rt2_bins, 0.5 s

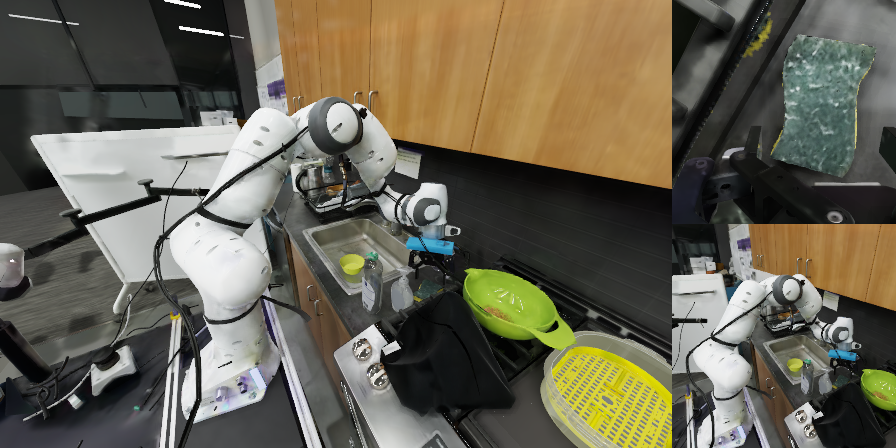R 613 -22 174, -11 -24 -96, -47 87 -16, 88. Camera 38 -426 760, 40 78 -47, 88 -48 -4

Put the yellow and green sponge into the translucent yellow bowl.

0 128 128 114 127 128 128 0
